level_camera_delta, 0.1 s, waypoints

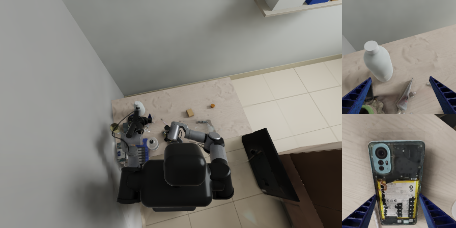R 17 1250 236, -1 100 0, -72 0 -69, 74. L -201 1044 371, 10 57 82, 99 -1 -11, 103. Camera 1279, 1 94 33, 100 -1 0

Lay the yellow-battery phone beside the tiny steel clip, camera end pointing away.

R526496514500500499488
